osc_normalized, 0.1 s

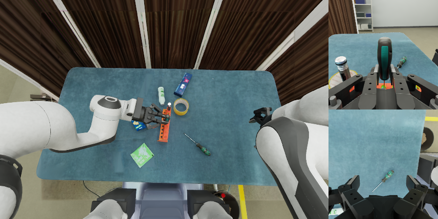R 350 -346 311, 0 0 -100, -100 -2 0, 85. L 443 -15 157, -12 -94 -32, -99 12 2, 18. Camera 242 -18 848, 34 1 -94, 2 -100 0

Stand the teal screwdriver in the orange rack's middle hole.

[0.000, 0.000, 0.000, 0.000, 0.000, 0.000, -1.00, 0.000, 0.001, -0.024, 0.000, 0.000, 0.000, 1.00]
